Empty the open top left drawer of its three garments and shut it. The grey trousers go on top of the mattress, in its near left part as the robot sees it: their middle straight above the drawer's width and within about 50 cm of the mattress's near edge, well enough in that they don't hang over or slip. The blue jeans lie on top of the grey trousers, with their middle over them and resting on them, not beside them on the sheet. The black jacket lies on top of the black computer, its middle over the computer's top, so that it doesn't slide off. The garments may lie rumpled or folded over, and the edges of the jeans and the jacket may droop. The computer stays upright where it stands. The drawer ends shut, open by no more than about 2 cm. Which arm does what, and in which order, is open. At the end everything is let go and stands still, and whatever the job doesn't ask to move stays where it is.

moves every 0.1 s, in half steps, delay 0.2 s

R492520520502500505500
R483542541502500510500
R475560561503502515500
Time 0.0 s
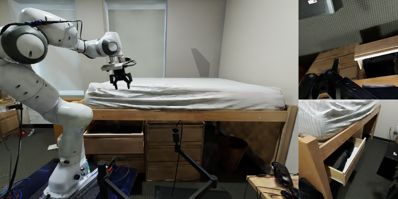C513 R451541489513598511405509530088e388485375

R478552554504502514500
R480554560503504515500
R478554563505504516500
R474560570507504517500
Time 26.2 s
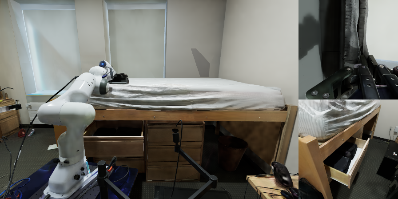C513 R394521662499527596500404527009e400533491

R464526504
R464522504
R465518502
R465514502
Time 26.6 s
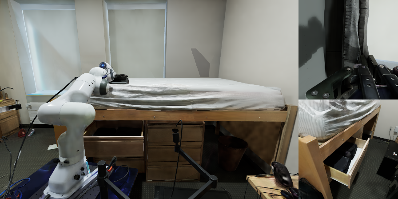C513 R394523663499527596499404527009e400534492

R465512502
R465512502
R465512502
R468510501
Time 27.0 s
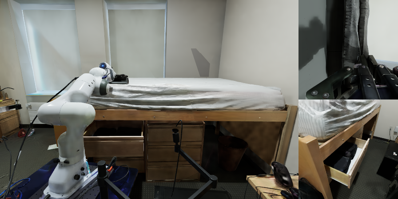C513 R393523663499526596499404526009e400534492

R477508501
R489504499
hold
R507498499
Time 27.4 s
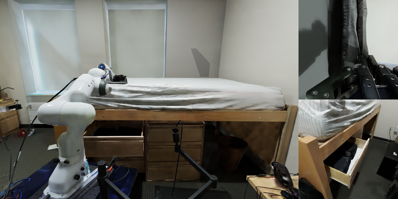C513 R389525663497526597499403526009e399535492

R507500499
R507500499
R507500499
R507500499
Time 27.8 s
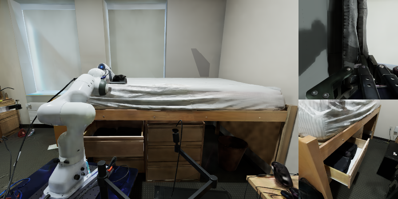C513 R389525663497525597499403525009e398535492

R505500498
hold
hold
hold
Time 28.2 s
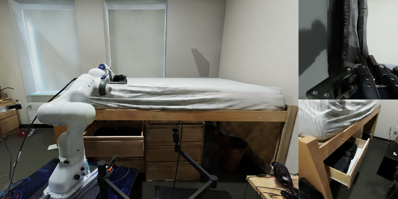C513 R389525663497525597499403525009e399535492

hold
hold
hold
hold
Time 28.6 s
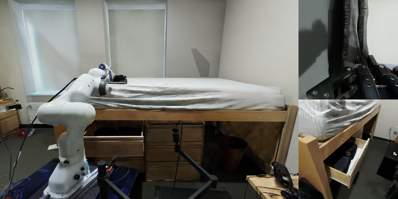C513 R389525663497526597499403526009e399535492

hold
hold
hold
hold
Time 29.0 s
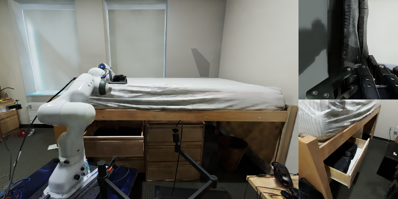C513 R389525663497526597499403526009e399534492

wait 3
R500514482484500501491
R500530462469500499491
R501542442455500499491
R500546428447500497491
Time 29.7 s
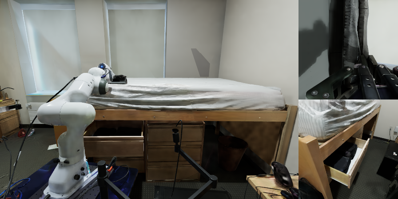C513 R390526662497529596499404529009e399530490

R501548421446500496491
R502550424450500496491
R501552433456498497491
R500550444462498498491
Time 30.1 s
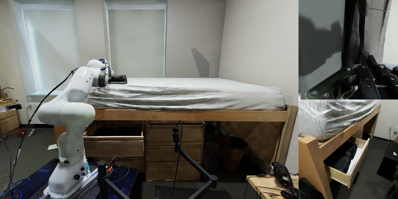C513 R390531654498550587499413550009e401518485

R501546455469498499491
R501540464473498499491
R500532470478496500491
R500528475480496499491
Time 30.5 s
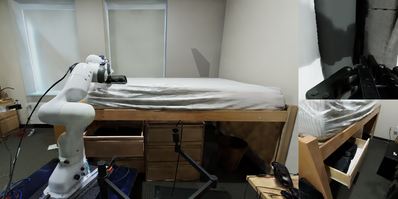C513 R390537648499562579499421562009e401511481

R499524477482496500491
R499522477484498501491
R498520478484498501491
R498516483486498501492
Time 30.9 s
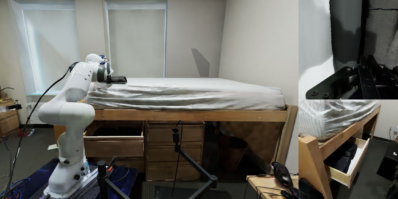C513 R390539645499567574498426567009e401510481

R498512487490496502492
R497510492493496501492
R497510492493496501492
R497508494493498501492
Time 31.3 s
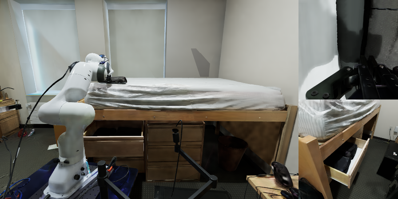C513 R390540644499569573498427569009e401510480

R498506495495498502492
R497504496
R497504501
R497504501
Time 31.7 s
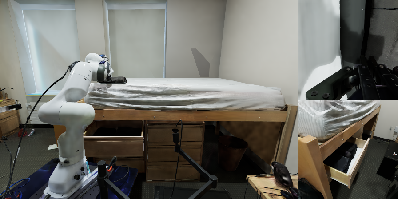C513 R390541643498571571498429571009e401509480

R496502503
R496502503
R498502504
R498500504
R498500504
R498500504
R498500504
R500500504
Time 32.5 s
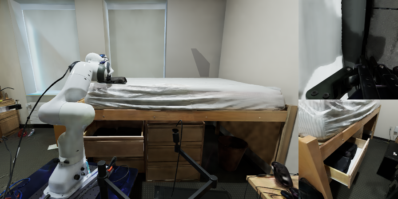C513 R390541643498571570498430571009e401509480

R500500504
R500500504
R500500504
hold
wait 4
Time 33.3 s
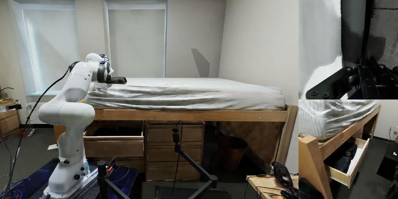C513 R390541643498571570498430571009e401510480

hold
hold
R500500500500500500535
R500500500500500500535
R500500500500500500534
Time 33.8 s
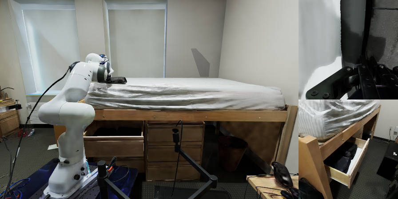C513 R390541643498571570498430571009e401510480

R503498499500500500525
R504496500500500500516
R505498498500500500506
R504498497
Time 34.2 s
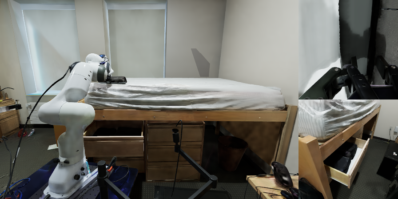C513 R390542643497571570498430571044e401510481

R504500497
R505500498
R505500498
R505500498
